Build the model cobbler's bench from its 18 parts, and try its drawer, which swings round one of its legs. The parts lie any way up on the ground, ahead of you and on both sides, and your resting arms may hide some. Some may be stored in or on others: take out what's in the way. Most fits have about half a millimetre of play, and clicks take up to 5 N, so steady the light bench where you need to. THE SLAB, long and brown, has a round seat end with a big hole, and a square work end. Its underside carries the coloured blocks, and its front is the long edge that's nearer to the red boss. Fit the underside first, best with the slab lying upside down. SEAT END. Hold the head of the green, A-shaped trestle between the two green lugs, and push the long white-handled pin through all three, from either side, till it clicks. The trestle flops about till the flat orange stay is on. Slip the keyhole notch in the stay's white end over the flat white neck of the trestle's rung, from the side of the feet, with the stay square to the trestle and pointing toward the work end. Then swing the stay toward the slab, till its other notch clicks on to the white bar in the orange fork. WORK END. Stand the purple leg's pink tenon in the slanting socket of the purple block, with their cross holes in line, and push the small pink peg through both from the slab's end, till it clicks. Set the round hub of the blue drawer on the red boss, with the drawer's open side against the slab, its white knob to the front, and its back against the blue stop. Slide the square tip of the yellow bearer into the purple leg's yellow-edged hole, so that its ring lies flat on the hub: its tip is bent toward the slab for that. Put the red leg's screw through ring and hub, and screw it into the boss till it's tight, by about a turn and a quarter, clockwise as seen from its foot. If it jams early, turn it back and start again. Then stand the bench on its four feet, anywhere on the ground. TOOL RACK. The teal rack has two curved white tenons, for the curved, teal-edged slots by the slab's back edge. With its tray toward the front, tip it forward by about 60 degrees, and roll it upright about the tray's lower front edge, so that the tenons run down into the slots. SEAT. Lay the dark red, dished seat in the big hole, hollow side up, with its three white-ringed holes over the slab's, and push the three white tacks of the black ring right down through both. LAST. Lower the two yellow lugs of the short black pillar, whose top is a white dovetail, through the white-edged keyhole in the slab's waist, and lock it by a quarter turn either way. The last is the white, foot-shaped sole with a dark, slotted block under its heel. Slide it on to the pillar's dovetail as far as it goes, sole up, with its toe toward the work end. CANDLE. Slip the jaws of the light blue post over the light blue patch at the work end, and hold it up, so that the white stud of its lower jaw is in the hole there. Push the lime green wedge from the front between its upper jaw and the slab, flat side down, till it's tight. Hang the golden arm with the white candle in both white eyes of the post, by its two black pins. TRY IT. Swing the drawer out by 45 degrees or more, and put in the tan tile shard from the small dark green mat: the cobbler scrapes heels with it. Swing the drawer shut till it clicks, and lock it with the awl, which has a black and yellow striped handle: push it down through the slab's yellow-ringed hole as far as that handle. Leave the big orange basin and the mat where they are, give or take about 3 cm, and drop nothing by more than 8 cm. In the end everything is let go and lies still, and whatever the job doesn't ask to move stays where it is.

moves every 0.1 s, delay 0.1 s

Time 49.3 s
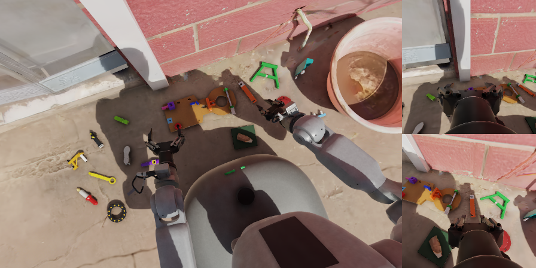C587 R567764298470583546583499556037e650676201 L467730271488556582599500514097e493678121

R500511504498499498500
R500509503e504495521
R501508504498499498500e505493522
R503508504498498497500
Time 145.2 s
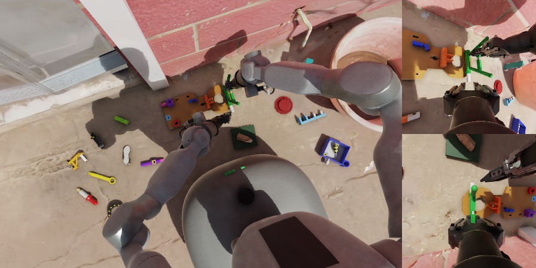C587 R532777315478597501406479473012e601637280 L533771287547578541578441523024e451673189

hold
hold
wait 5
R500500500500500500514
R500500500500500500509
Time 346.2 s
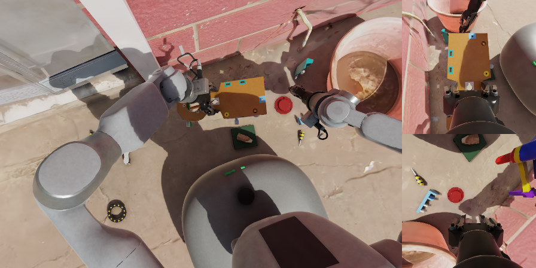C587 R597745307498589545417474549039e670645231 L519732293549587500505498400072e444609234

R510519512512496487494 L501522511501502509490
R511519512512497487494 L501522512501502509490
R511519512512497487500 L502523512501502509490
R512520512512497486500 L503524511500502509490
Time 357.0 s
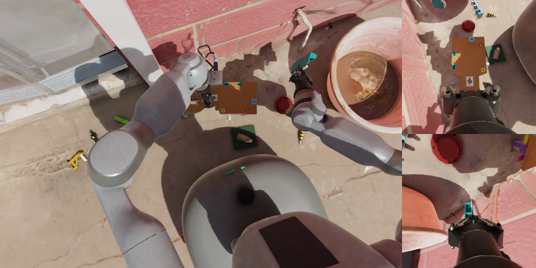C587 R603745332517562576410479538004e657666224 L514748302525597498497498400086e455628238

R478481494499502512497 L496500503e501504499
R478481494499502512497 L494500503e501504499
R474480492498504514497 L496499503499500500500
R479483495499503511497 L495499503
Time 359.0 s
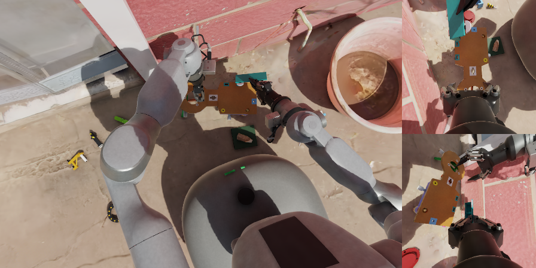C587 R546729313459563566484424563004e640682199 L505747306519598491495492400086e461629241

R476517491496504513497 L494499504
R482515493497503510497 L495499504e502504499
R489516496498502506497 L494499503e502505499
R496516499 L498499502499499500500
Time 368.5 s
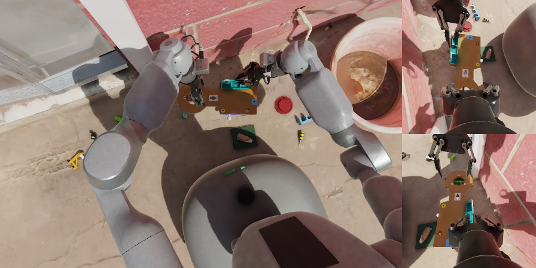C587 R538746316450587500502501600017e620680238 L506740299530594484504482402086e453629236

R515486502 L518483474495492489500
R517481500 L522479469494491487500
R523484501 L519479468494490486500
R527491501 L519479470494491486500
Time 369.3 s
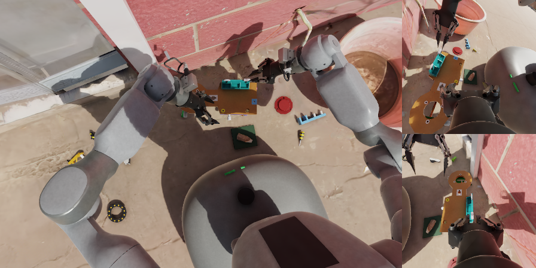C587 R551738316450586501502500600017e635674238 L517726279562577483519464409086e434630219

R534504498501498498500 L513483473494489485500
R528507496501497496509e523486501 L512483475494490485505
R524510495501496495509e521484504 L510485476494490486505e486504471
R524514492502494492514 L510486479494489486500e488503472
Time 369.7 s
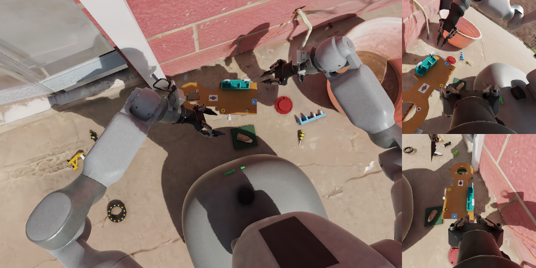C587 R563740315452588500499499600022e643670237 L521719268579561488525451417089e426634205

R523515491502493492510 L507488477493490486500
R521515490502492492514 L506490478493490486500
R522517490501493492510e513487504 L505488482494489486500
R521516489501493493514e514486505 L503489483494489486500
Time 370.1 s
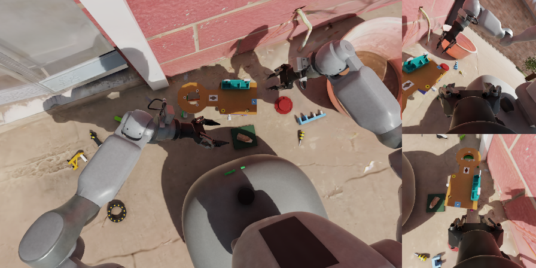C587 R571745312462592499489497599037e648666237 L523714260590543496526438426090e422636193

R524516490502492492510 L502491484494489486500
R523516490502493492514 L500492486494489486500
R521516490501493492510 L499493486493489486500
R522516490501493492514 L498495488493489486500
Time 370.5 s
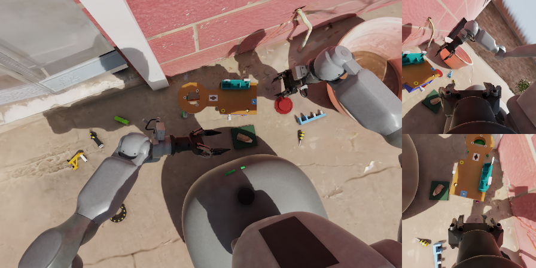C587 R578751308471596498479496598053e652663238 L524711254597524508524426437090e420639183

R522516490502493492510e510488503 L497495489494490486500
R522516490502493492514e511487504 L494497491494489486500
R523515489501492492510 L492499493493489487500
R522515490501492492514 L491501493493489487505
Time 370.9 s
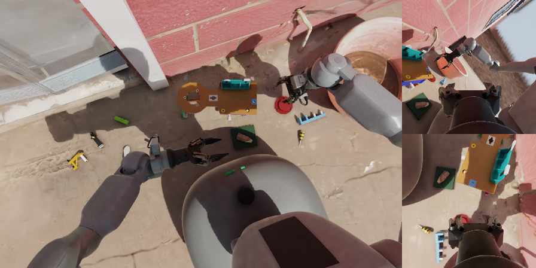C587 R586758304482598498469497595069e655659239 L523708249597505522516417447090e420642175

R522515491502493493510 L490501495494489487505
R513509494501496496506 L493502497496493492500
R513508493500496496510 L493502499497494493500
R514509495501495495509 L493499501497493491500
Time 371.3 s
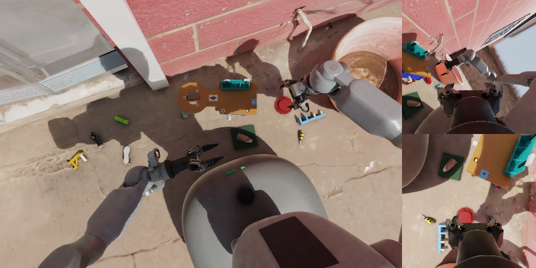C587 R592762301490599498461497592081e656658238 L519708247594493534509411456095e422645170

R514510494501495495507 L493504498496493492500
R509506495500497497500 L496502500498496496500
R508505495500498497508e504494503 L496501501498497496500
R509505497501498497508e504493503 L495500502498496495500
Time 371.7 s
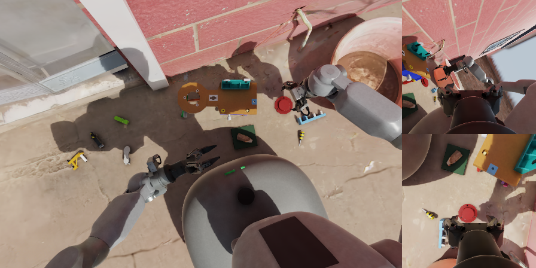C587 R596765300495600499457499590089e657658238 L517709247590486541504408460095e423648168

R509505496501497497506 L496503500498496496500
R509504497500498497500 L496501500499497496500
R508504497500498498500 L496500501499497496500
R508505497501498498500 L496501501498496496500
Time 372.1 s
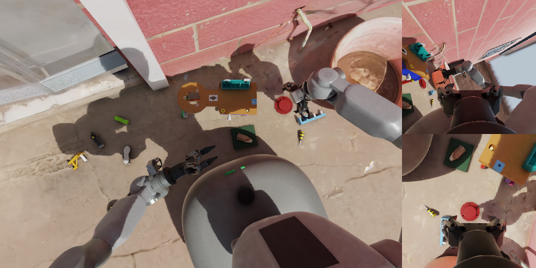C587 R598767298498600500454499589096e657656239 L516709246587482546500407463095e424650167

R508504498501498498500 L497501501498497497500
R505502497
R503501499 L499499502
R503501499
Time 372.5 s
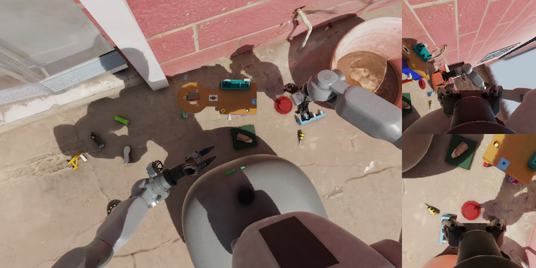C587 R600768298499600501452499588096e658656238 L515710246585480549498406465095e424650166

R503501499
R503501499
hold
hold
hold
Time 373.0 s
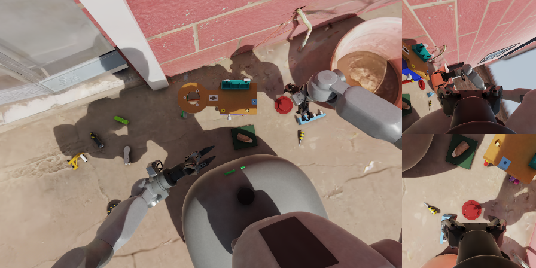C587 R600768298500600501452499588096e658656238 L515709246585480549498406465095e424650166

hold
R500515500
R499530500
R499525497499501499500
R498522497
R498524501
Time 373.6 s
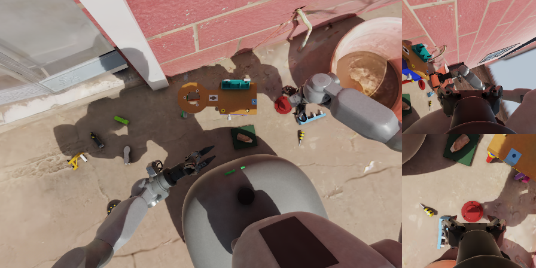C587 R601776298500600501452499588096e655660238 L515709247585480549498406465095e424650166

R498524499
R499520499
R499514500
R499511499
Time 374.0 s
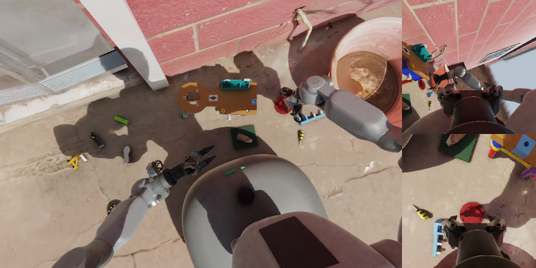C587 R600784298500600501452499588096e651663238 L515709247585480549498406465095e424650166

R498505500500500500460
R499502500500500500460
R499500500500500500460
R499502499500500500460
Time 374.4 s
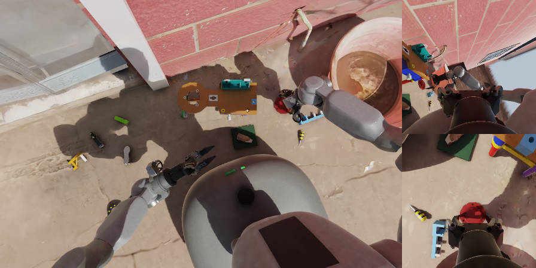C587 R600786298501600501452500588078e650664239 L515709247585480549498406465095e425650166

R499502499500500500460
R499502499500500500460
R499502499500500500460
R499498499
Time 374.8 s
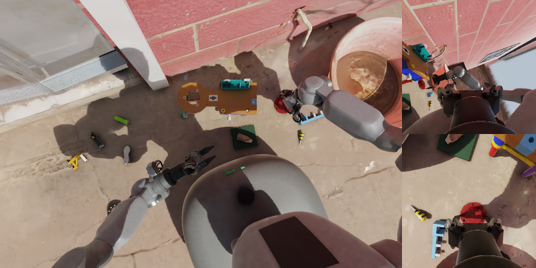C587 R600786298501600501452500588077e650664238 L515709247585480549498406465095e425650166

R499493499
R499482499500500500460
R499472500500500500460
R499466503501500500460
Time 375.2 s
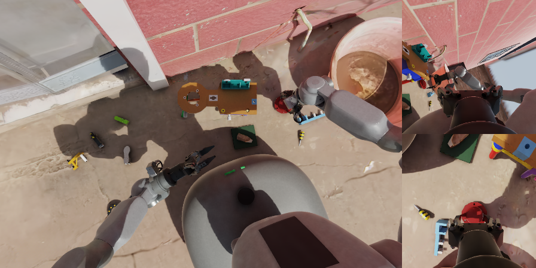C587 R600782297501600500452500588069e652662238 L515709247585480549498406465095e425650166

R499466504501500500460
R498479504
R498491503
R499498500
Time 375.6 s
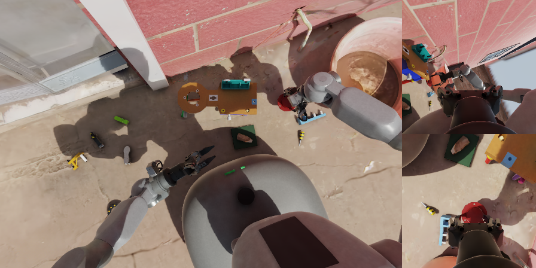C587 R600772298501600501452500588069e656658239 L515709247585480549498406465095e425650166

hold
hold
R499509500
R499520500
R500524499
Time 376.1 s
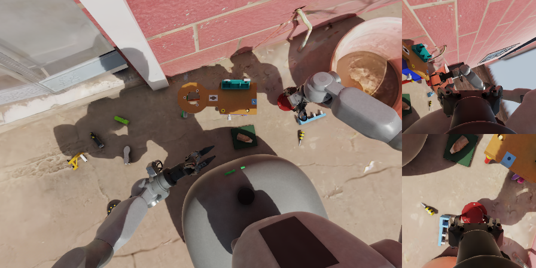C587 R600775298501600502452499588069e655659239 L515709247585480549498406465095e425650166

R500521498
R499517499
R499511499
R499509498
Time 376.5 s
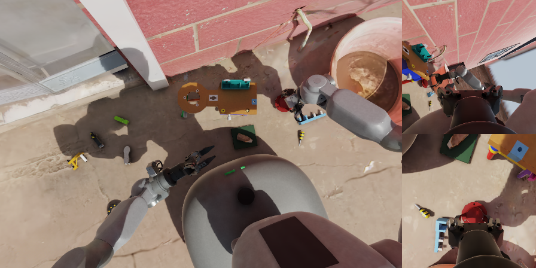C587 R600781298501600501452500588069e652662239 L515709247585480549498406465095e425650166

R500508500
R500509499
R500509499
R499509499
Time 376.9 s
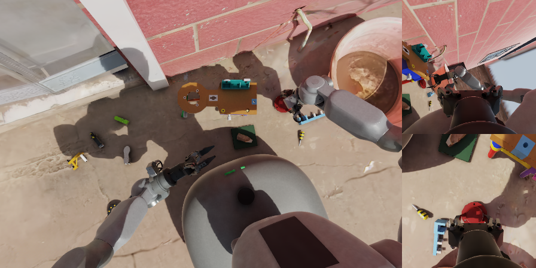C587 R600784298501600501452499588069e651663239 L515709247585480549498406465095e425650166

R499509499
R499507499
R500504499500500500528
R500503499500500500528
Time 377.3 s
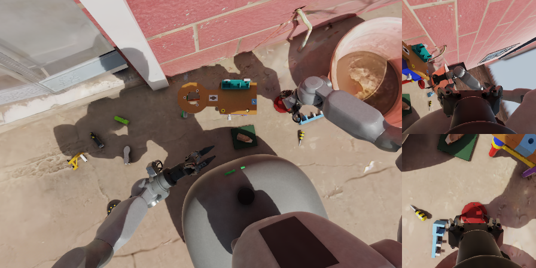C587 R600786298501600501452500588070e650664239 L514709247585480549498406465095e425650166

R500503499500500500525
R499502499500500500509
hold
hold
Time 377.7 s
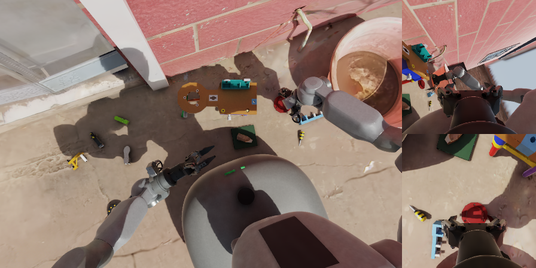C587 R600786298501600501452499588096e650664238 L514709247585480549498406465095e425650166

hold
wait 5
R500489500
R500479500
R500472502
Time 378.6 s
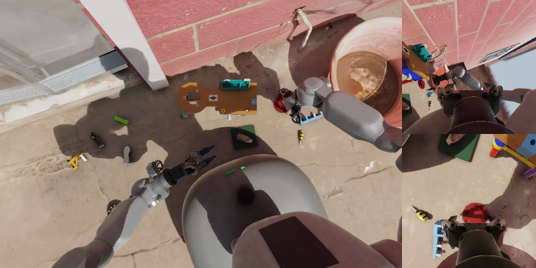C587 R600784297501600501452500588096e651663238 L514709247585480549498406465095e425650166

R500471503
R499465502
R498459503
R499472504
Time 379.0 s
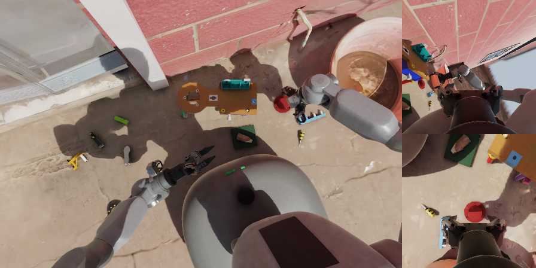C587 R600771296502600500452501588096e656659238 L514709247585480549498406465095e425650166

R499488504
R500498501
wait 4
R499513503
R497528505501500499500
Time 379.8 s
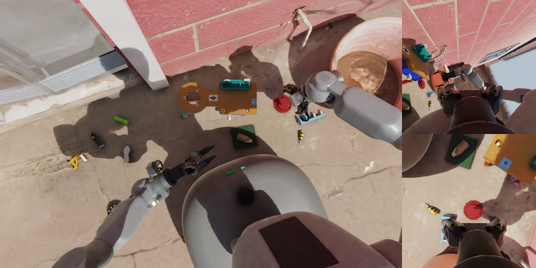C587 R600769298501600501452499588096e657657239 L514709247585480549498406465095e425650166

R498525501
R497523499
R499525502
R499525500
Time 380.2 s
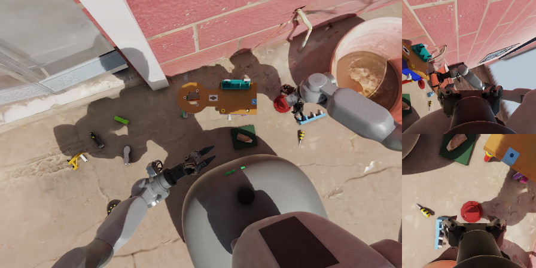C587 R599778299502600502452499588096e653661239 L514709247585480549498406465095e425650166

R499520499
R500514500
R500511500
R500506500500500499460
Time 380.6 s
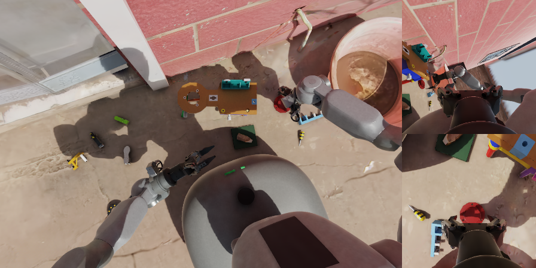C587 R599785299502600502452499588096e649664239 L514709247585480549498406465095e425650166

R499503500500500499460
R499501500500500500460
R498501501501499501460
R500501499501500500460
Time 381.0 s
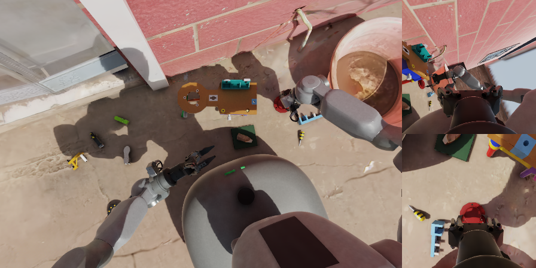C587 R599785299503600502452500588055e649664239 L514709247585480549498406465095e425650166

R501500499501500500460
R501501499500500500460
R501501499500500500460e497503500
R501496499
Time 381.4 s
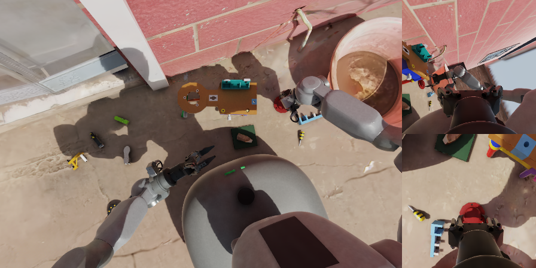C587 R599785299503600503452499588055e650664239 L514709247585480549498406465095e425650166

R499492499
R499481501
R500472501
R500467502
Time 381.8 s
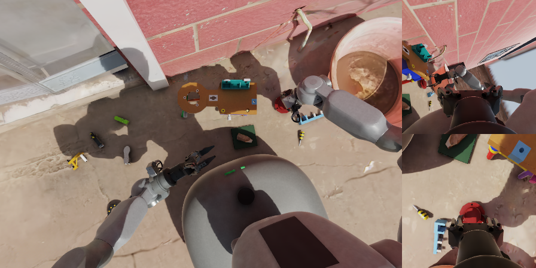C587 R599780298503600502452500588055e651663239 L514709247585480549498406465095e425650166

R500467503
R500480503
R500492503
hold
